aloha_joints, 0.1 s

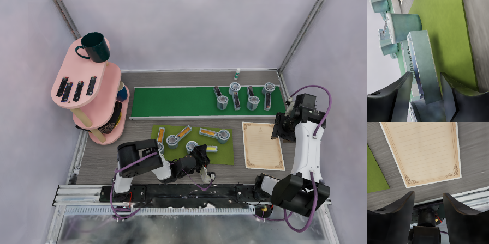R joints -22 67 66 -69 -2 -4, 197 -377 184, 32 -10 -94, -29 -96 0, 43. L joints -73 112 30 59 -16 73, 197 -69 37, 52 -76 -39, -36 22 -91, 42. Camera -166 16 966, 49 2 -87, 0 -100 -2
[-1.275, 1.961, 0.519, 1.028, -0.287, 1.276, 0.48, -0.377, 1.165, 1.143, -1.209, -0.029, -0.064, 0.49]

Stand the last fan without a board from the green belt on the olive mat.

[-1.281, 1.948, 0.507, 1.024, -0.299, 1.272, 0.49, -0.377, 1.165, 1.143, -1.209, -0.029, -0.064, 0.50]
